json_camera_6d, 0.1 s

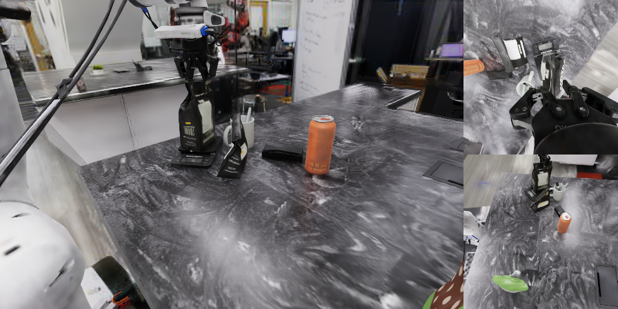R -102 -203 782, 3 89 45, -92 -15 36, 46. Camera 377, -3 -89 -45
{"arm": {"position": [-0.102, -0.203, 0.782], "rotation": [-0.393, 0.422, -0.817, -0.919, -0.151, 0.365], "gripper": 0.046}}

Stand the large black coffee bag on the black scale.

{"arm": {"position": [-0.102, -0.204, 0.780], "rotation": [-0.394, 0.423, -0.816, -0.919, -0.150, 0.365], "gripper": 0.046}}
